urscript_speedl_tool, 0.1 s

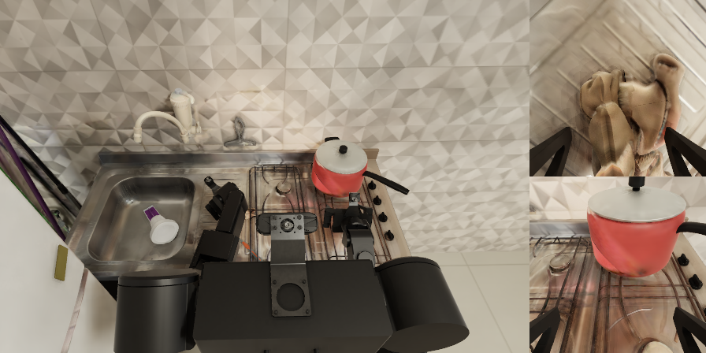R 250 806 630, -3 35 94, 100 2 2, 99. L -156 941 743, -18 90 40, 73 -15 67, 84. Camera 1092, 0 72 69, 100 0 0

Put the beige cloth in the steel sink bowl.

speedl(in_tool([0.000, 0.000, 0.000, 0.00, 0.00, 0.00]), a=5) # right
rq_move(3) # right
speedl(in_tool([0.001, 0.005, -0.003, 0.00, 0.00, 0.00]), a=5) # left
rq_move(37) # left
